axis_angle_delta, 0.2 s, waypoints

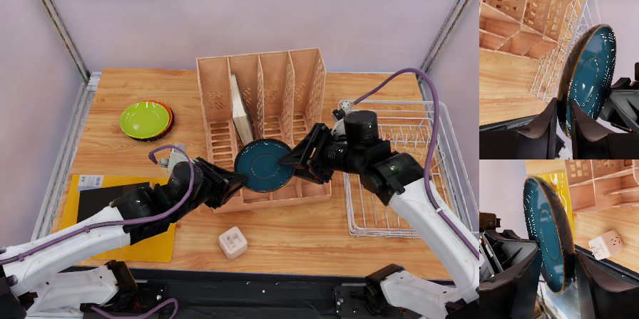R 241 -83 260, 49 68 -54, -10 -57 -81, 36. L 215 26 233, 71 -53 -46, 33 -33 89, 9. Camera -172 8 961, 52 2 -86, 2 -100 -1

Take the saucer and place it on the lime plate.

right position: -0.2 -0.8 0.4; rotation: -0.58 0.10 -0.81 0.4; gripper: 3.6
left position: 0.5 0.5 0.5; rotation: -0.49 -0.67 0.56 2.0; gripper: 0.0
